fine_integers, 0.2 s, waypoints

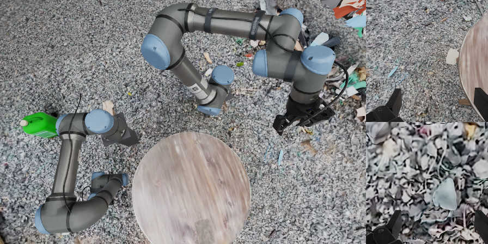R 335 -577 -468, 0 -1 -100, -99 11 0, 87. L 374 392 336, 48 1 -88, 0 -100 -1, 88. Camera 358 -32 1057, -21 8 -97, 37 93 0
33526,-57657,-46846,20958,-23351,79,8732,37366,39186,33601,-30338,-14,-7804,8758

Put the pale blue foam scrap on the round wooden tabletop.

32366,-57424,-47830,20865,-23394,40,8760,37367,39187,33606,-30337,-14,-7804,8760
